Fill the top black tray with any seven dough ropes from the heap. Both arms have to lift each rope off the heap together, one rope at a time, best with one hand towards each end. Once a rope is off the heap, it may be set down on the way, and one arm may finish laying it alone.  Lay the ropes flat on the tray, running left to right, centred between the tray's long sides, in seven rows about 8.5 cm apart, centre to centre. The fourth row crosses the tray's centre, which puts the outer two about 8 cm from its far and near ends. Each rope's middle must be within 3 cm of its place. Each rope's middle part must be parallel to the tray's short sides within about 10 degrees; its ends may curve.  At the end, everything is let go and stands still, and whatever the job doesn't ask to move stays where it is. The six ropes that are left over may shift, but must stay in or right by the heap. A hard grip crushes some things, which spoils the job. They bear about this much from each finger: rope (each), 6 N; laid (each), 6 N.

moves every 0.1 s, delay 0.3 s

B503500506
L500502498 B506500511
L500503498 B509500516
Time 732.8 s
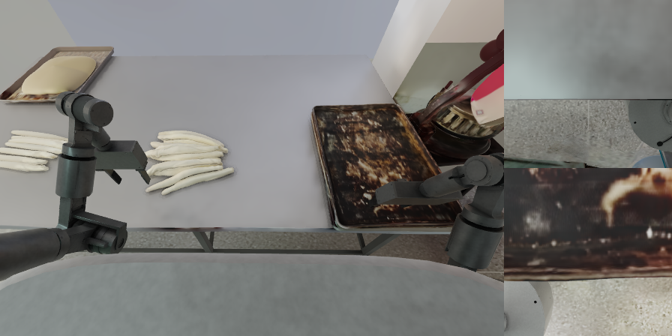C554 R609665332500596527600500499094e623650267 L395662352499600500600501500094e389636297 E500554

L500502498 B511500519
B512500521
B512500521
B512500522
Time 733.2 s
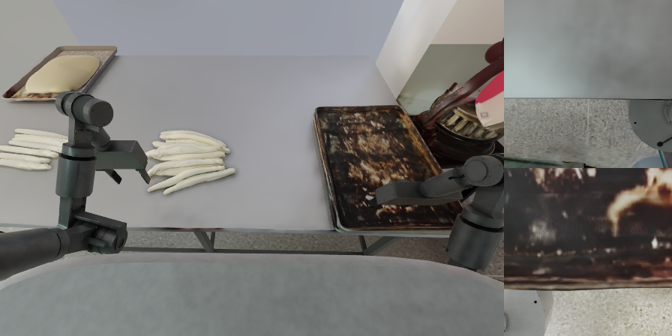C554 R609665332500596527600500499094e623650267 L395662352499600500600501500094e389636297 E500554

B512500522
B512500522
B512500522
B512500522
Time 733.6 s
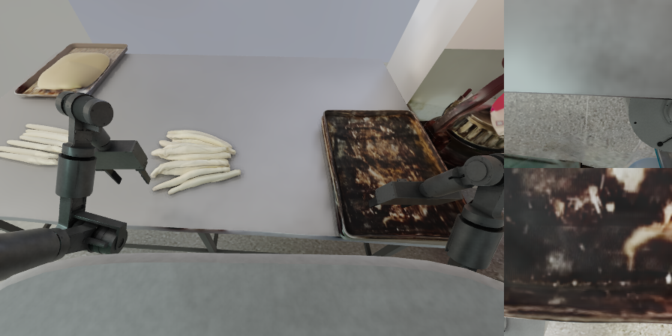C554 R609665332500596527600500499094e623650267 L395662352499600500600501500094e389636297 E500554

B512500521
B512500521
B512500521
B512500522
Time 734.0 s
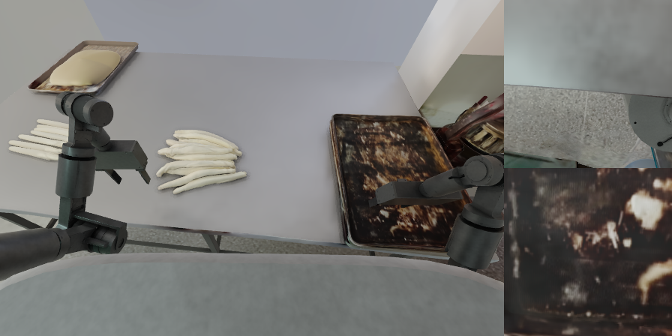C554 R609665332500596527600500499094e623650267 L395662352499600500600501500094e389636298 E500554

B512500522
B512500522
B512500522
B512500522
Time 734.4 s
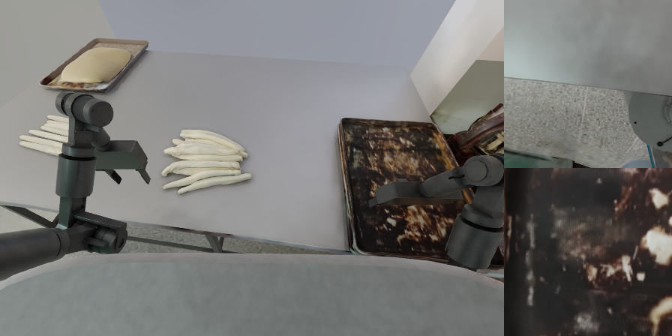C554 R609665332500596527600500499094e623650267 L395662352499600500600501500094e389636298 E500554

B512500522
B511500522
B511500521
B511500521
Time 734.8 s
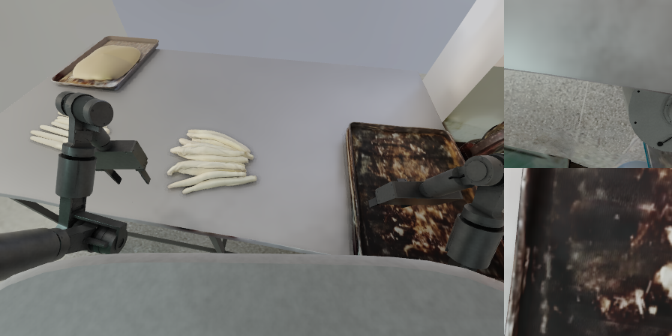C554 R609665332500596527600500499094e623650267 L395662352499600500600501500094e389636297 E500554

B512499522
B512499522
B512499522
B512499522
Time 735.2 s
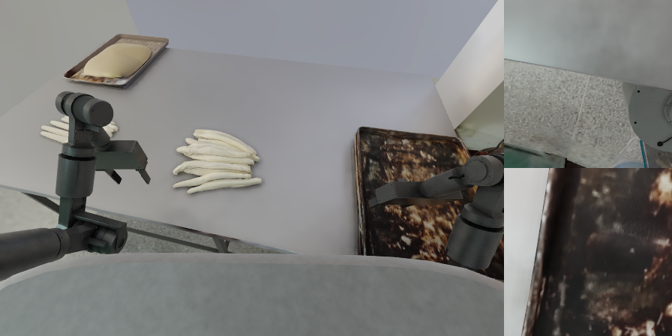C554 R609665332500596527600500499094e623650267 L395662352499600500600501500094e389636297 E500554

B512499521
B512498521
B512498521
B512498522
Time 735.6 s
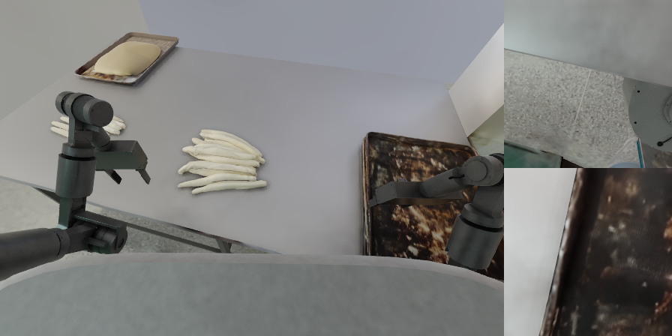C554 R609665332500596527600500499094e623650267 L395662352499600500600501500094e389636298 E500554

B512498522
B512498522
B512498522
B512498522
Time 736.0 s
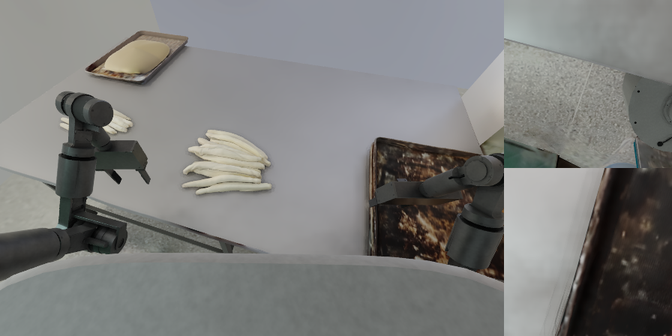C554 R609665332500596527600500499094e623650267 L395662352499600500600501500094e389636298 E500554

B512498521
B512498521
B512498522
B511498522
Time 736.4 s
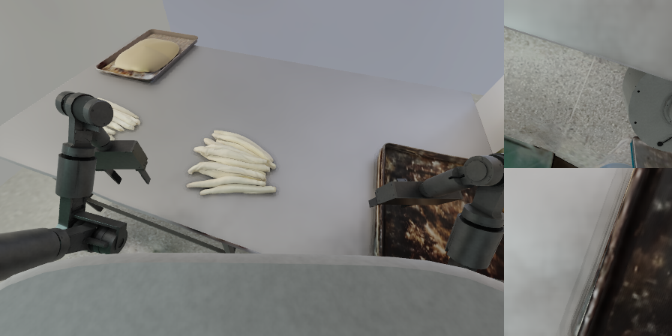C554 R609665332500596527600500499094e623650267 L395662352499600500600501500094e389636298 E500554

B511498522
B511497522
B512497521
B512497521
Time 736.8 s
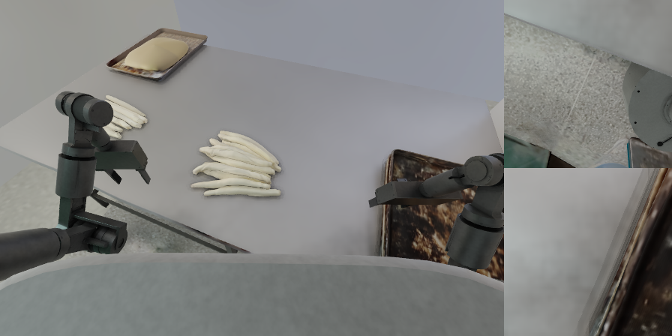C554 R609665332500596527600500499094e623650267 L395662352499600500600501500094e389636298 E500554

B512497521
B511497522
B511497522
B511497522
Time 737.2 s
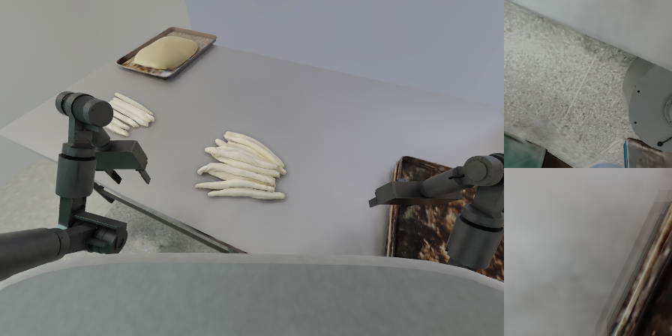C554 R609665332500596527600500499094e623650267 L395662352499600500600501500094e389636297 E500554

B512497522
B509498516
B506499510
B503500506
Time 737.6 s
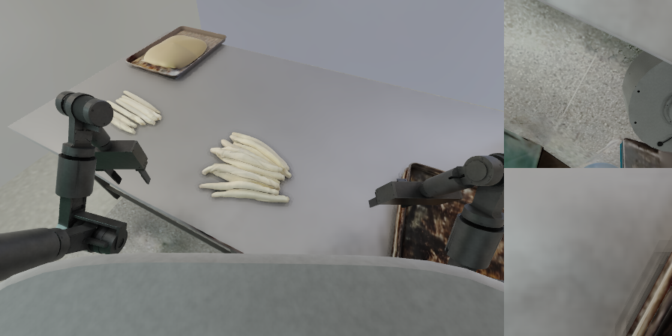C554 R609665332500596527600500499094e623650266 L395662352499600500600501500094e389636298 E500554

hold
hold
hold
hold
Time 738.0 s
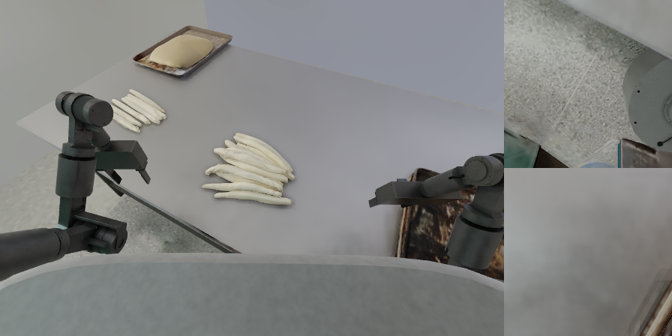C554 R609665332500596527600500499094e623650267 L395662352499600500600501500094e389636298 E500554

hold
L501501501500501500500e500500501
L505501504500504499500e502499502
L509502508501508498500e503498503
L514503512501512498500e505497505
L518504516501516497500e507496507
L523504518502519496500e508495508
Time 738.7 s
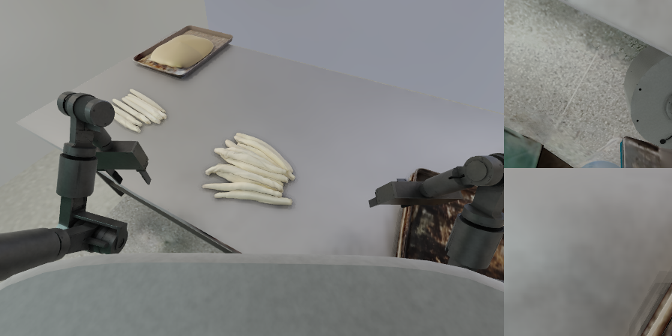C554 R609665332500596527600500499094e623650267 L397663353500600500600500494094e390635298 E500554

L527504520502521495500e509494508
L530505521502524495500e510493509
L532504522503526495500e511493510
L535504523504527495500e512492510
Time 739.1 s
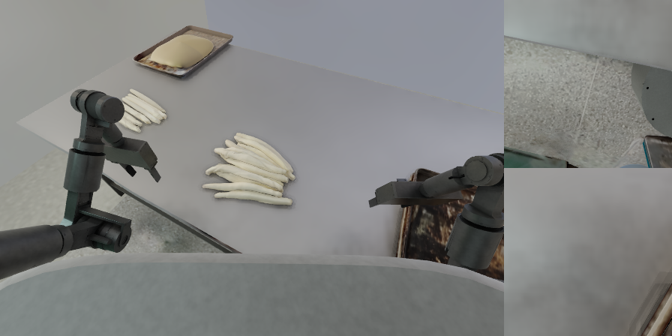C554 R609665332500596527600500499094e623650267 L406665360506600501594495467094e393633301 E500554

L537504523505527495500e512492510
L538504522506528494500e513492510
L539503522506529494500e513491510
L540503521506528495500e513489511
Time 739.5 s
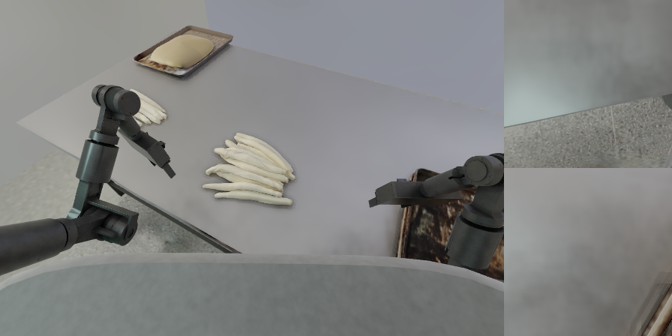C554 R609665332500596527600500499094e623650267 L420667370514599502572492431094e398630305 E500554

L540502519507527495500e513490510
L539502517507526495500e513490509
L537501516507525495500e512490509
L535501514507524495500e511490508
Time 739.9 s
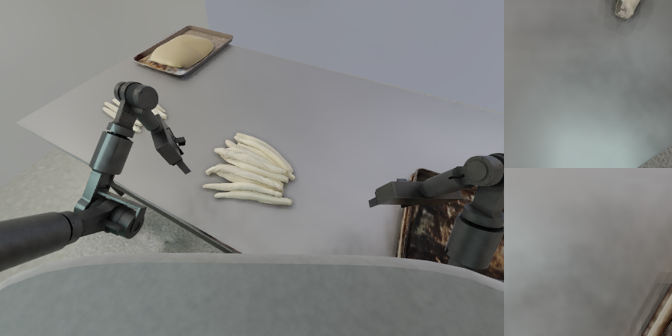C554 R609665332500596527600500499094e623650267 L437668378523597504536495407094e403626309 E500554

L532501513507521496500e511491507
L529500511507519497500e510492506
L526500509506517497500e509493505
L522500508505514497500e507494504
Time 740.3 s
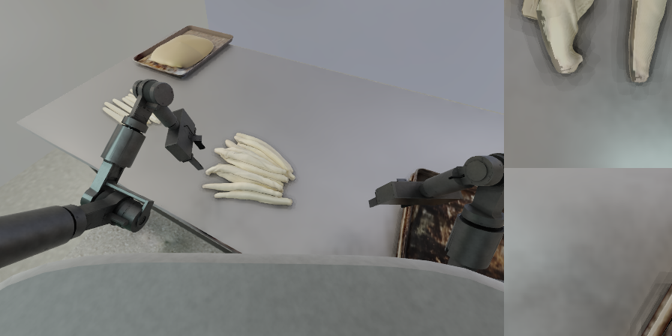C554 R609665332500596527600500499094e623650267 L452669384531595504500504400094e408622312 E500554

L517500506505511498500e505495503
L512500504504508499500e504497502
L507500502502504499500e503498502
L503500501e501499501
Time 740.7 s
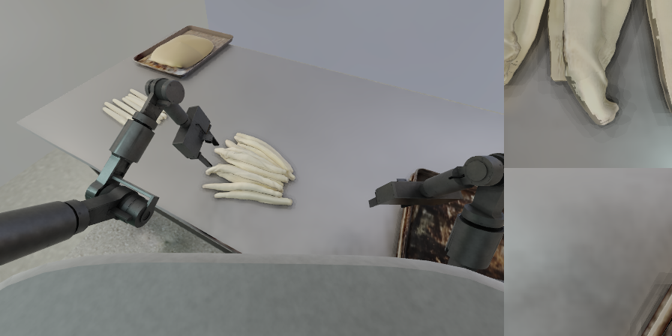C554 R609665332500596527600500499094e623650267 L461669388535594505479513403094e411619314 E500554

hold
hold
hold
hold
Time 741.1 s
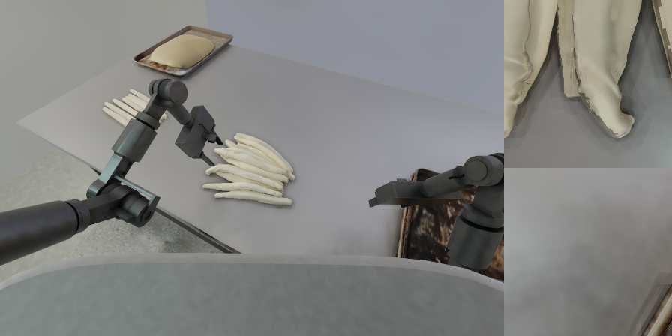C554 R609665332500596527600500499094e622650268 L463669388536593505475515404094e411619314 E500554

R497501503500499500500e498500502
R489502511499496502500e493499507
R478504521499492503500e485498515
R467505531499488504500e478496521
R457505537498484505500e472493527
R447505542498480505500e467489532
R438504544499478505500e463486534
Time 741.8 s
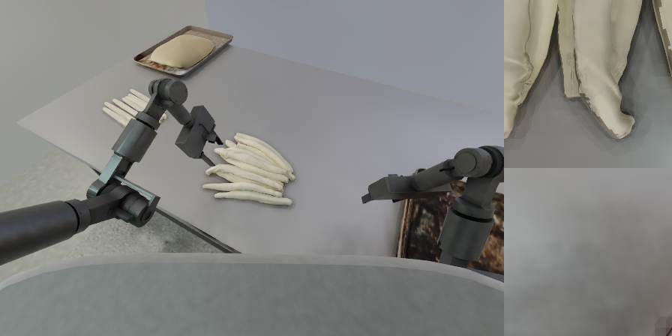C554 R600667340494597525599504510094e617648273 L463669388536593505475515404094e411619314 E500554

R430502543500476505500e460482535
R425501540500474504500e459478535
R423500536501473502500e458475534
R423499530501473501500e458472531
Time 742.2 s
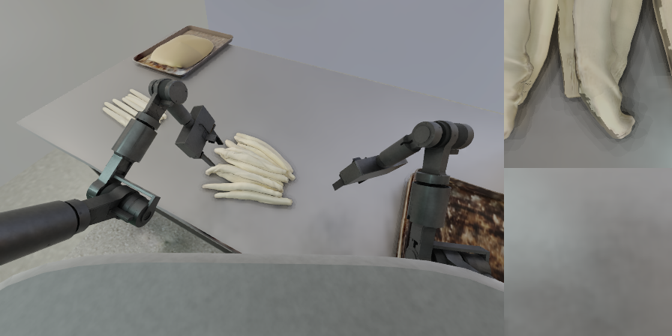C554 R575669358479596519590511542094e602643286 L463669388536593505475515404094e411619314 E500554

R425498523501474500500e459471527
R431497516502475499500e462471522
R439497511503477498500e466473518
R448498506502481498500e471476514
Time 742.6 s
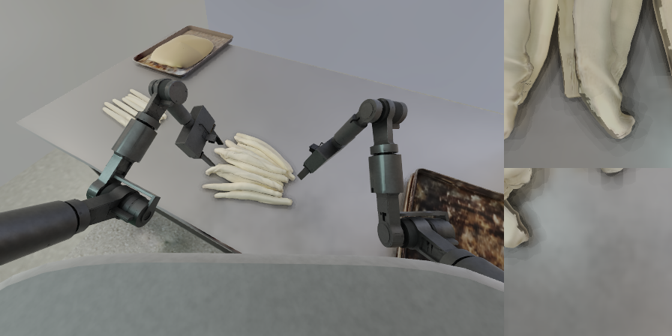C554 R544670371472596509566512574094e586632299 L463669388536593505475515404094e411619314 E500554

R459499503502484498500e476479510
R471499502502488498500e482485507
R483500500501493499500e490490504
R494500500e496496502
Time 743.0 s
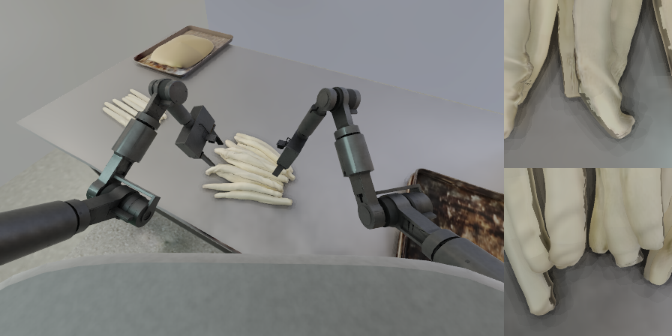C554 R522669375473596504541508591094e574623306 L463669388536593505475515404094e411619314 E500554

hold
hold
hold
hold
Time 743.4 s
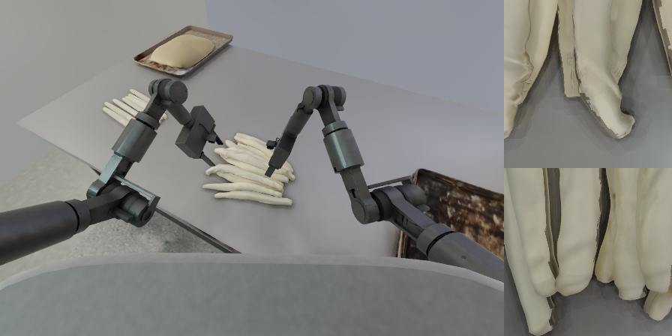C554 R517669375473596503536507593094e570620307 L463669388536593505475515404094e411619314 E500554

R495503500500500500460 L498504499500500500460
R490505501500500500460 L497508499500499500460
R489507501500499500466 L497511499500498500467
R490508501500499500483 L498511499500498500484e491504498
R494505500500500500493 L499507500500499500493e489501501
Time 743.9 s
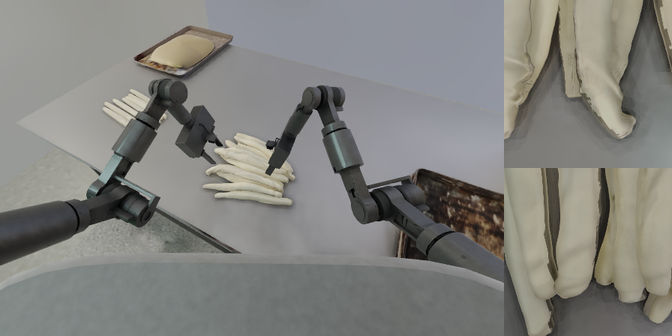C554 R516671375473596503536507593059e569619307 L463670388536593505475515404058e411619314 E500554

R496505500 L500506500
R495507501 L501507500499499500500
R495506500500499500500 L501507500
R496506500 L501506500
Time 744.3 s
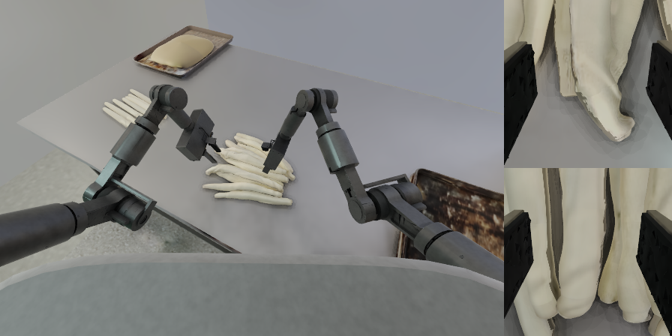C554 R513673375473596503535506593043e568618307 L463673388536593506477515404044e409621313 E500554

R497507500 L502506500e493501501
R497506500e503500503 L502506500e491500501
R498505500e504499503 L500505500
R499505500 L501504500
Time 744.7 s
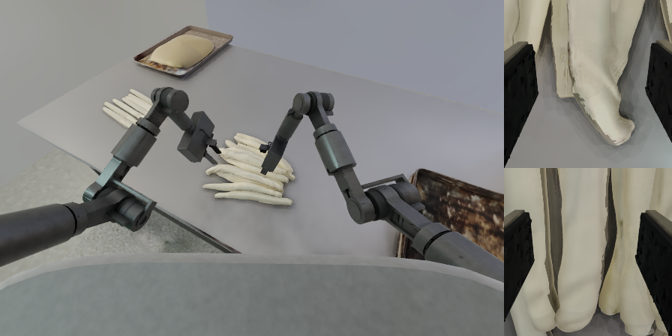C554 R511676376473596503534507594043e567618307 L464676388536593506478515404044e408621313 E500554

R499505500 L502504500
R499505500 L502504500
R499504501 L501504500
R499504500 L501503501e493499501
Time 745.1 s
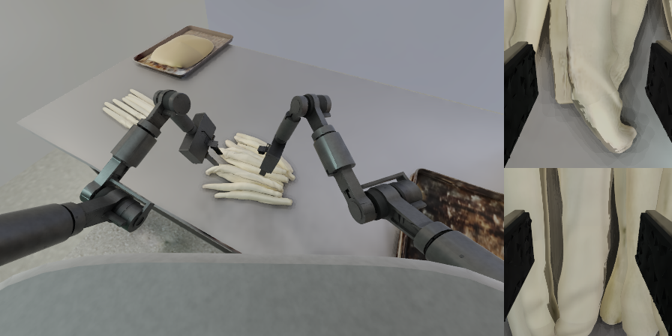C554 R510678376473596503534506594043e568618307 L464677388536593506478515404044e407621314 E500554

R499504500 L501503500e492499502
R499503500 L499502500
R499502500 L500502500
R499502500 L501502500
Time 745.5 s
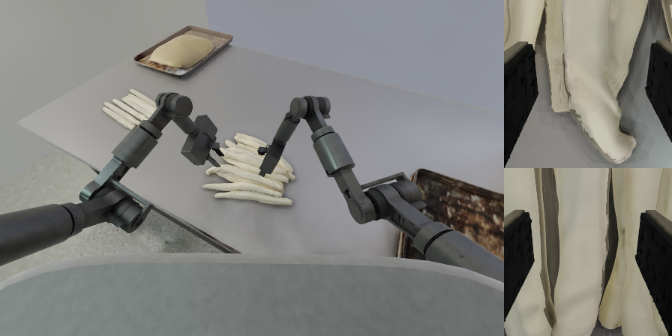C554 R510679376473596503534506594043e567619307 L464679388536593505478514404044e406621314 E500554

R499503500 L501503500
R500503500 L501502501
R500502500 L500502500
R499502500 L500502500e494499501
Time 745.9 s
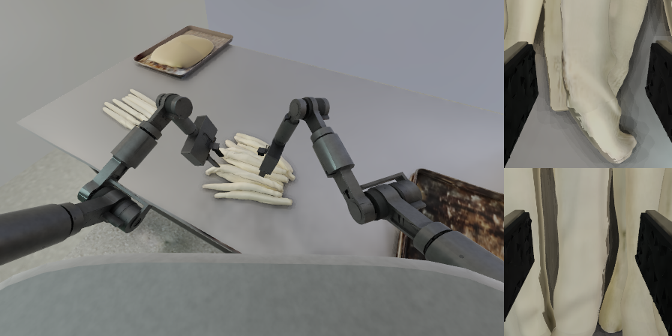C554 R509680376473596503534506594043e567619307 L464680388536593505478514404044e405621314 E500554

R499503500 L501502500e493499502
R500503500 L500502501
R500502500 L501502501
R499502500 L501502500
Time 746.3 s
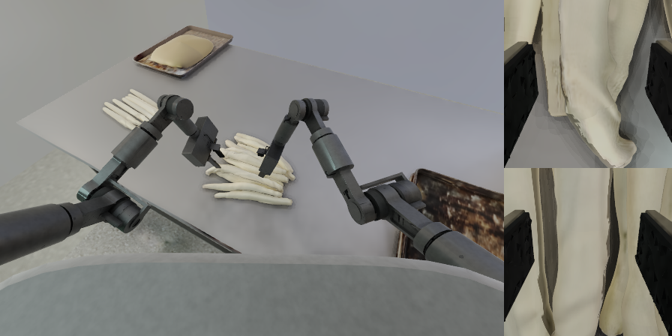C554 R509681376473596503534506594043e567619307 L465681388536593505478514404044e405620314 E500554

R499502500e504499503 L500502500
Re504499503
hold
hold
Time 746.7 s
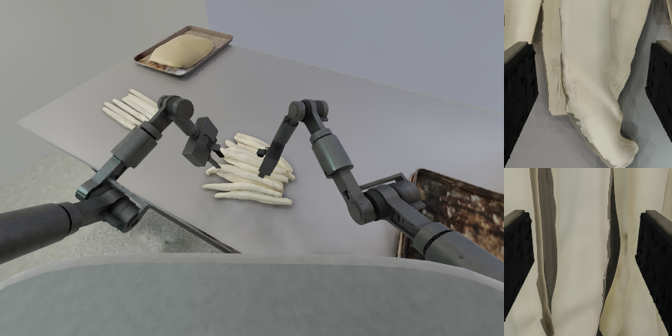C554 R508682375473596503534507594043e567619307 L465682388536593505478514403044e404620314 E500554

hold
R500505500 L503505501
R501510500 L504510502
R501512500 L505512503
R500512500 L505512502
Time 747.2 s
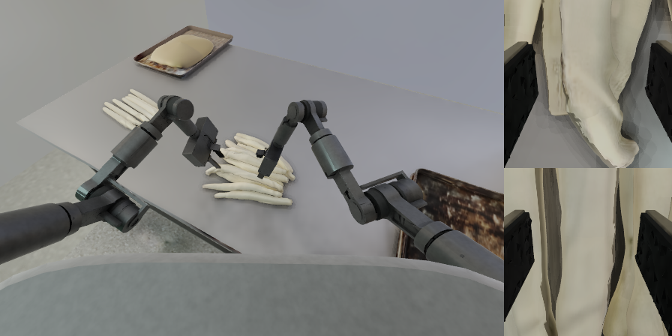C554 R508683376473596503534507594043e568619307 L465683388536593505478514403044e404620314 E500554

R500507500 L503507501
R500506500 L503506501
R499508500 L503508501
R498507500 L503507501e497498502
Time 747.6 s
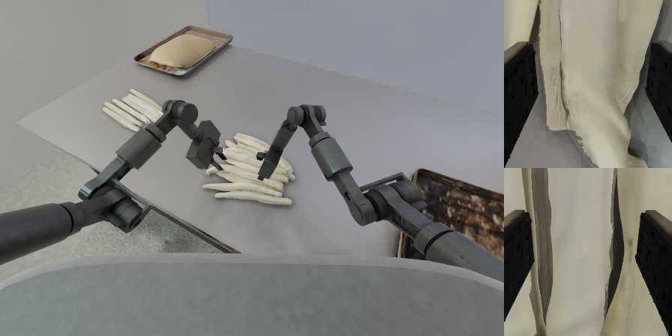C554 R508687376473596503534507594043e568620306 L467687389537593505478514403044e406620314 E500554

R498506500 L503507501e496497503
R499506500 L502507501
R499506500 L502507501
R499506500 L502506501
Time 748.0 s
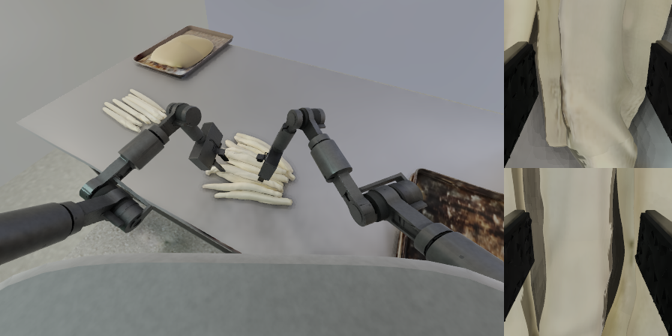C554 R508690376473596503534507594043e568620306 L469690389536593505478514404044e407619315 E500554

R499505500 L502505500
R498504500 L502504500
R499504500 L502504500
R499504500 L502504500
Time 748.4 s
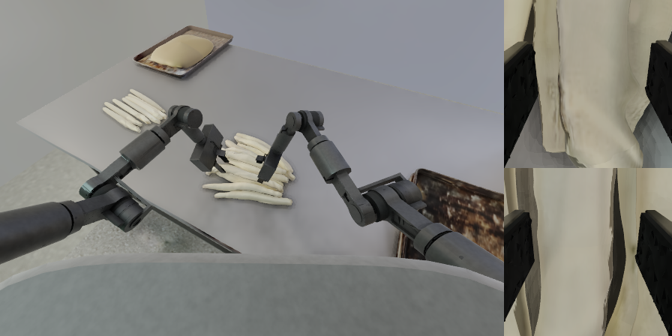C554 R508692376473596503534507594043e568620306 L469692390536593505478514403044e407619315 E500554

R499503500 L502504500e496498502
R499503500 L501503500e495498503
R499502499 L500502501
R499502500 L501503500
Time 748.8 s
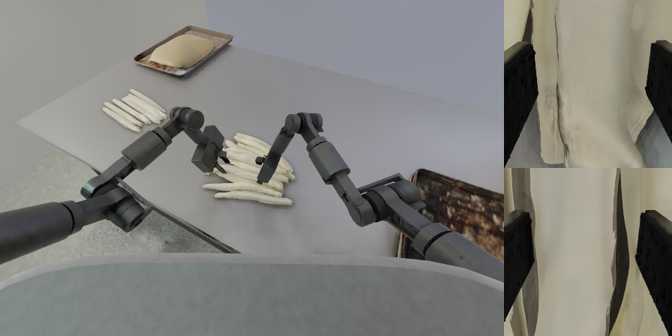C554 R508694376473596503534507594043e567620306 L471694390536593505477514404044e407618315 E500554

R500502500 L501502500
R500502500 L501502500
R499502500 L501503500
R499503500 L501503500
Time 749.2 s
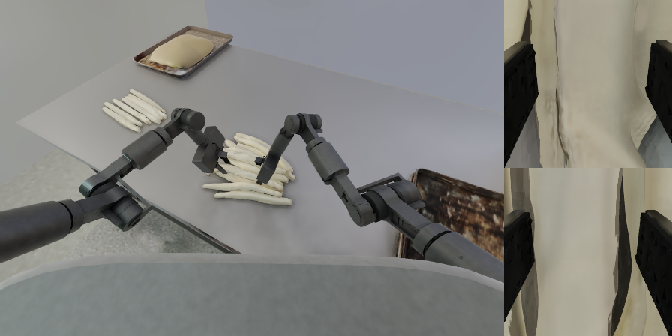C554 R507695376473596503534507594043e567620306 L470695390536593505478514403044e407618316 E500554

R499503500 L501502500
R500502500 L501502500e496498502
R500502500 L501502500e495497503
R499502500 L500502500
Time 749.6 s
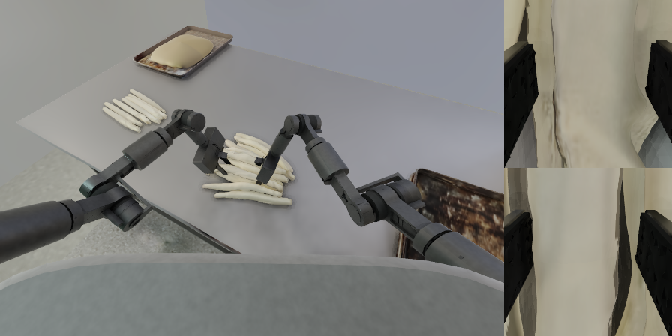C554 R507695376473596503534507594043e567619306 L470696390536593505478514403044e407618316 E500554

R499502500 L500503500
R500502500 L501503500
hold
R500501500500500500487 L500500500500500500482
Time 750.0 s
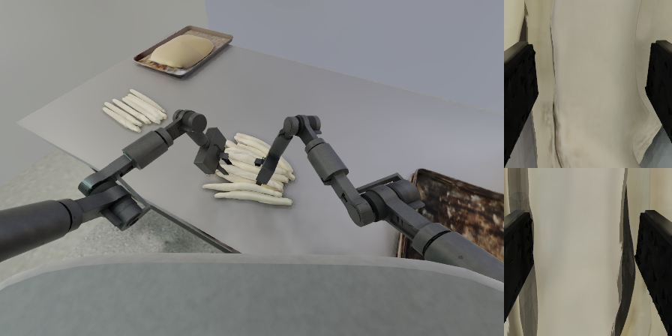C554 R506696376473596503534507594043e567619306 L471697390536593505478514404044e406617317 E500554

R500501500500500500487 L500500500500500500482
R500500500500500500495 L500500500501500500492
hold
hold
